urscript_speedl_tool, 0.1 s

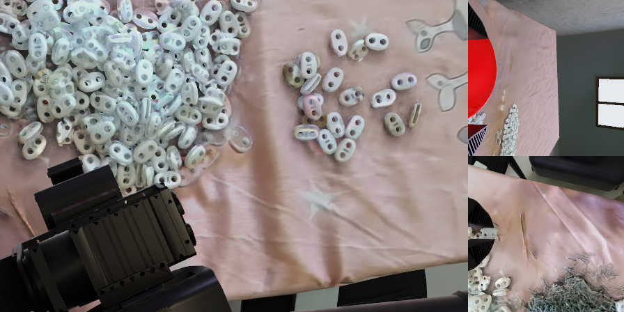R 34 813 -48, -1 100 1, -39 -1 92, 13. L -286 616 -1, 1 26 97, 100 -1 -1, 94. Camera 858, 19 98 1, 98 -19 0

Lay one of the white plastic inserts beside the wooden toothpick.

speedl(in_tool([0.016, 0.061, 0.018, -0.02, 0.00, -0.09]), a=5) # right
rq_move(255) # right
speedl(in_tool([0.000, 0.000, 0.000, 0.00, 0.00, 0.00]), a=5) # left
rq_move(0) # left
